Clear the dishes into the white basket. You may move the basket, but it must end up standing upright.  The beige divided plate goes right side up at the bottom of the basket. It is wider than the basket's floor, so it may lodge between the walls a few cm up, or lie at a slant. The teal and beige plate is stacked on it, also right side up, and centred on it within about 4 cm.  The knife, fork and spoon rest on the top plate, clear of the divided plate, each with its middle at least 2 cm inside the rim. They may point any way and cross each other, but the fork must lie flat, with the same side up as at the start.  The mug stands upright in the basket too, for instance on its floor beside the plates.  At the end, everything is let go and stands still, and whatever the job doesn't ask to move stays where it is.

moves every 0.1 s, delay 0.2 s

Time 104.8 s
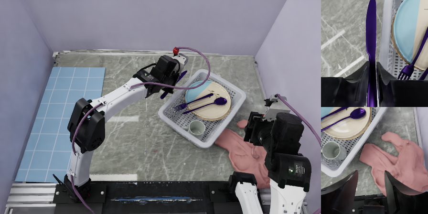C559 R581672333509557582599500489046 L523697398551563559574502433012

L561509493506532492490
L543515493505523492490
L527524491503517494490
L521528492503513494490
L519528493502512495490
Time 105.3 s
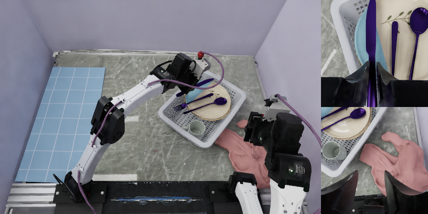C559 R581672333509557582599500489046 L540704398566562542552502415012

L519521493502511495490
L521506496504511493490
L520505496503510493490
L519505494503510494490
L519505494502510494490
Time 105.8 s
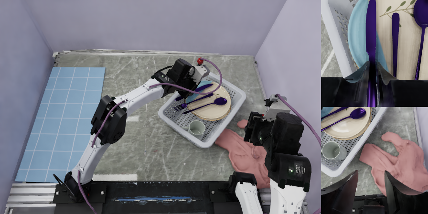C559 R581672333509557582599500489046 L539710397566563540551502414012

L519505494502510494490
L519505494502509494490
L518504495502509494490
L515502496502507495490
L510499498501505496490
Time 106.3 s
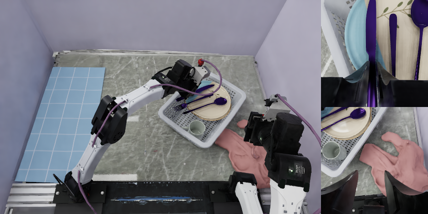C559 R581672333509557582599500489046 L542712396569561538547502412012

L505500499500502498490
hold
hold
hold
L498501500
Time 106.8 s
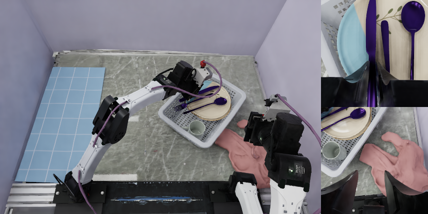C559 R581672333509557582599500489046 L545711396573558536543502410012

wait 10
L499501500500500500514
L499501500500500500512
L499501500500500500511
hold
L500498501
L500498501
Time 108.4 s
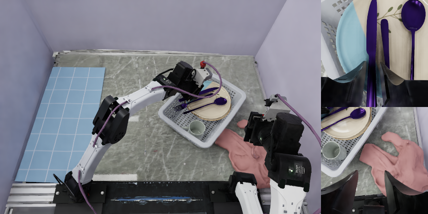C559 R581672333509557582599500489046 L544712395573559535543501410024

L497494498499500501500
L494490496498500502500
L489473492499500500500
L486452490
L483439487503500496500
L480430482504500494500
L482435484505500493536
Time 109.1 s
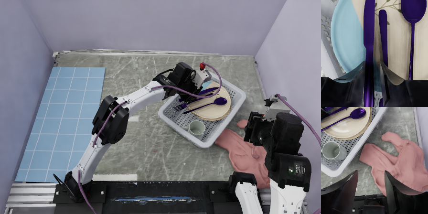C559 R581672333509557582599500489046 L541712392570564533543499410024

L486446488504500494536
L492464494503500495526
L494480496501500497500
L495487497
L496483498
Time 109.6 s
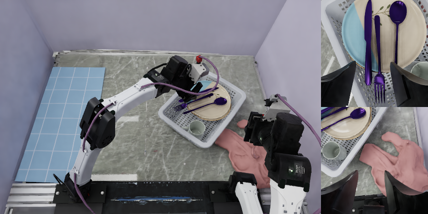C559 R581672333509557582599500489046 L537699388572560535543501410060

L498479500501500496500
L498479500501500496500
L498479500502500496500
L499480500502500497500
L500483499502501497500
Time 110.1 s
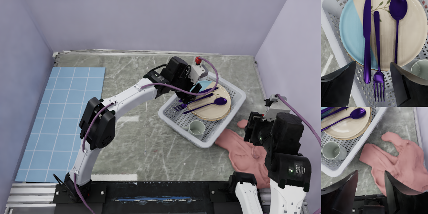C559 R581672333509557582599500489046 L536699388572560534543500410060

L501491499
L502498500
L501502501
L501503502
L501503502
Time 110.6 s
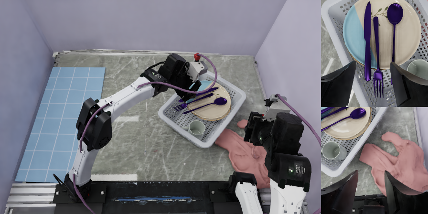C559 R581672333509557582599500489046 L536694387574557535542500409060

L501502502
L501502502
L501502502
L501502502
L501502501
L501503501
L501504501
L501504501
L501504501
L500505501
L500506500
